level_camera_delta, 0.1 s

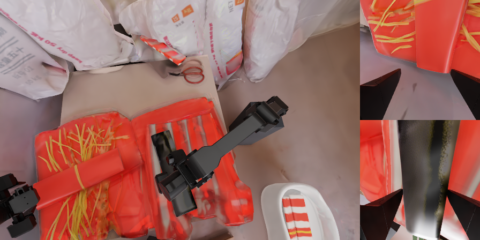R -14 680 13, -27 96 -10, 90 29 33, 75. L -536 633 -45, -22 92 31, 38 38 -85, 86. Camera 1184, -1 94 35, 100 1 0

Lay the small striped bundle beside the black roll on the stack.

R513479513501500501499 L500500500500500500501
